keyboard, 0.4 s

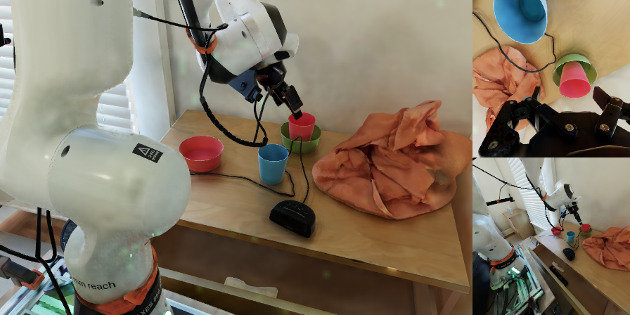R 139 487 861, 44 89 12, -41 9 91, 88. Camera 630, 0 60 80, 100 0 0

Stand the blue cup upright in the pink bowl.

> a19 f7 s41 k6 q11 j11
